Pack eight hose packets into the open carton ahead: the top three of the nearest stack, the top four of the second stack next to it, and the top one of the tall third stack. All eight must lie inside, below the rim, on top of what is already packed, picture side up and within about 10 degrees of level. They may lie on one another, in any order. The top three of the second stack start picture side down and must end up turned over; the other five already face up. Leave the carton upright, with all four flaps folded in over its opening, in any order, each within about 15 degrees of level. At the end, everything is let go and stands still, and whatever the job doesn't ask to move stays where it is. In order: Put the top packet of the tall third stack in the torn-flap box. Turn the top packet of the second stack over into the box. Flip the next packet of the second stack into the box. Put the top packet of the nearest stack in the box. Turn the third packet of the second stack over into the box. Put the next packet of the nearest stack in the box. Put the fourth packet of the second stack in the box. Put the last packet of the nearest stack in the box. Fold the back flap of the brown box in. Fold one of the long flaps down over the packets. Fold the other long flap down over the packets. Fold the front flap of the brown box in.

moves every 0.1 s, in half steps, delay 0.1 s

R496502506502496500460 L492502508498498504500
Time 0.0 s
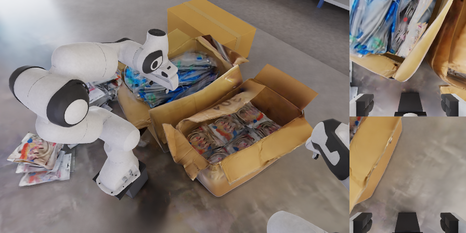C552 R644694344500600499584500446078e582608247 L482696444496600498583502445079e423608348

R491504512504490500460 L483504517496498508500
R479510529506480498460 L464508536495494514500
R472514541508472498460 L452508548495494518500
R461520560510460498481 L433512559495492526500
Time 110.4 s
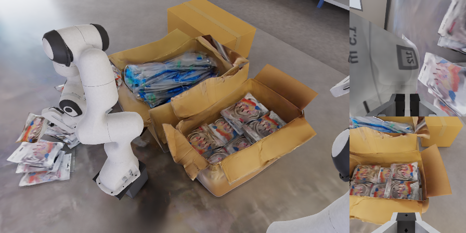C552 R666667416472588538581500559000e613606299 L337744426408539492538592508006e419615416

L554442538506514492495
L537462524504510496495
L527474517502506498495
L512490507
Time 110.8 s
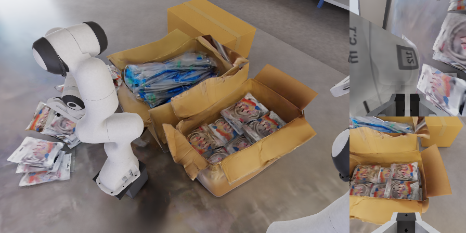C552 R666667416472588538581500559000e613606299 L346734433410543502543590508006e424605397

L504494504
hold
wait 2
L508494508500502500495
L517492517502506498495
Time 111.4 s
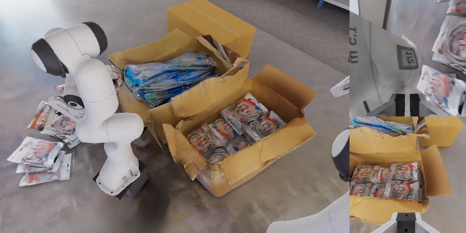C552 R666667416472588538581500559000e613606299 L348733434410543503543590508006e425604394

L538484534504512498495
L552476546504516496495
L569466563504522496495
L579462568504524496495
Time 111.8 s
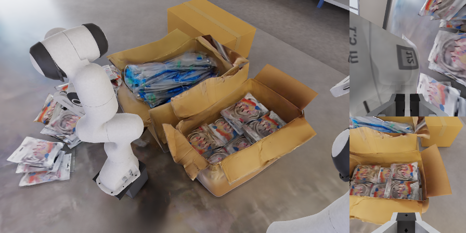C552 R666667416472588538581500559000e613606299 L356729442412545513546589505006e427603388

L592460574506528496495
L600458577508530496495
L610452577508532496495
L614448577508532498495
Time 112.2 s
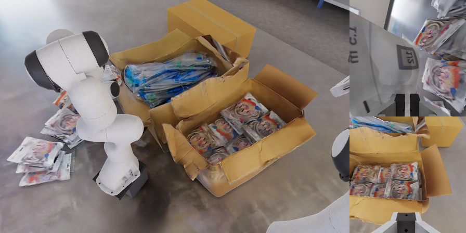C552 R666667416472588538581500559000e613606299 L375720459418546534549587499006e429602376

L626446574508536500495
L629446570510536500495
L637444560510538500495
L639442554510538502495
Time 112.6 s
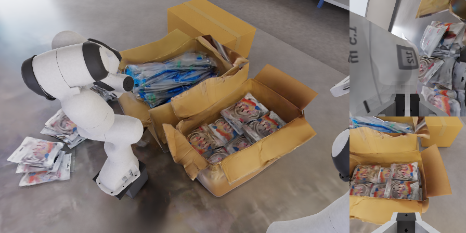C552 R666667416472588538581500559000e613606299 L402709474431544557548587492006e431602366

L644440541512540503495
L646442533512540503495
L651442523512540503495
L651440517512540505495
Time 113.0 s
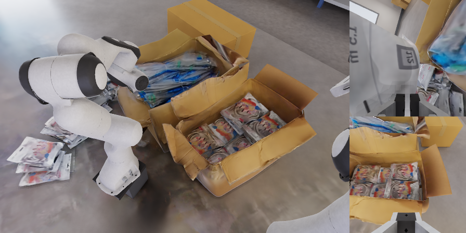C552 R666667416472588538581500559000e613606299 L433697483451536579543589486006e430603359

L652442507512538505495
L652444499512540505495
L654446489512540507495
L651446485512540507495
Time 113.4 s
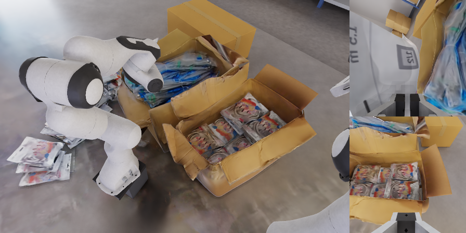C552 R666667416472588538581500559000e613606299 L465685484475527593534592482006e430604356

L651450479510538508495
L651454477510538508495
L649464473508536510495
L649468467508536510495
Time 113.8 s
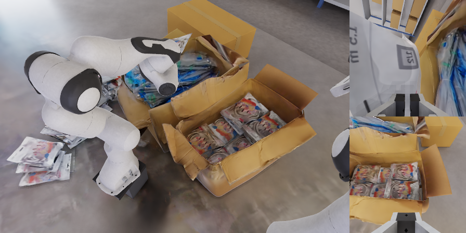C552 R666667416472588538581500559000e613606299 L497674479501518598523596482006e431604357

L644476463508534510495
L642480459508536510495
L640494459508534510495
L636500458508532510495
